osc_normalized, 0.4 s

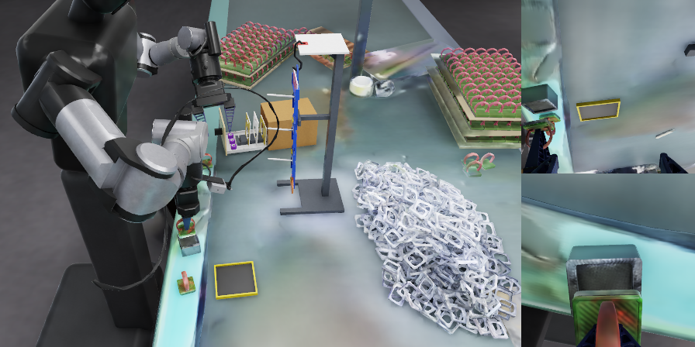R 201 -171 90, 0 -1 -100, 28 -96 1, 12. L 279 109 200, 18 -61 -77, 98 13 12, 64. Camera 384 -1032 962, 1 78 -63, 100 -2 -1

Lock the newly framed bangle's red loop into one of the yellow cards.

[0.035, 0.073, 0.034, 0.089, 0.001, 0.004, 1.00, 0.014, -0.052, -0.014, -0.024, -0.056, 0.000, -0.24]
